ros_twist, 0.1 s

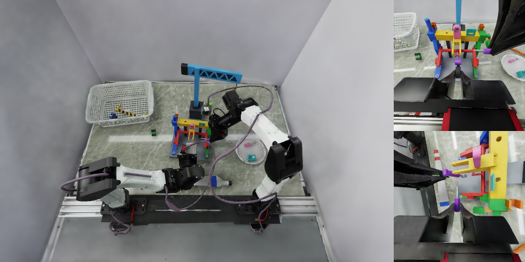R 270 -88 168, -13 72 -69, 93 -16 -34, 14. L 218 6 140, 97 -11 -20, -11 -99 3, 14. Camera -150 -2 952, 50 -2 -86, 0 -100 2

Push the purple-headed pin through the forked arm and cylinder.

right_twist: {linear: {x: 0.003, y: 0.002, z: -0.004}, angular: {x: -0.04, y: 0.04, z: 0.01}}
right_gripper: {position: 0.000}
left_twist: {linear: {x: 0.000, y: 0.005, z: 0.000}, angular: {x: 0.00, y: 0.00, z: 0.00}}
left_gripper: {position: 0.000}
